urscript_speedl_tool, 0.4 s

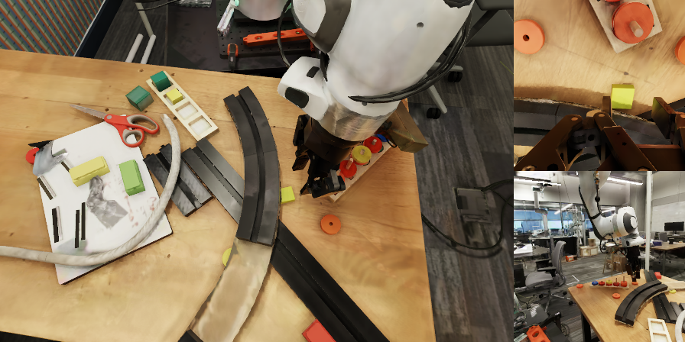R 83 464 224, -16 99 -5, 24 -1 -97, 40. Camera 535, 0 89 45, 100 0 0

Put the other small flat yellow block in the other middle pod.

speedl(in_tool([0.001, 0.000, 0.001, 0.02, 0.00, 0.00]), a=5)
rq_move(133)
